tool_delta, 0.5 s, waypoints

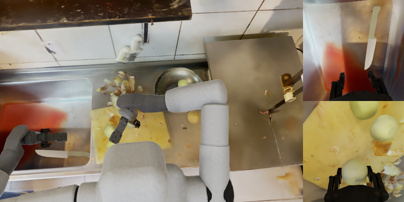R -100 1110 312, -7 100 4, -88 -8 47, 56. L -524 1193 254, -1 98 20, 6 20 -98, 55. Camera 1476, 0 93 36, 100 0 0

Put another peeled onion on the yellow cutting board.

R505502535500500499460 L500500500500500500501
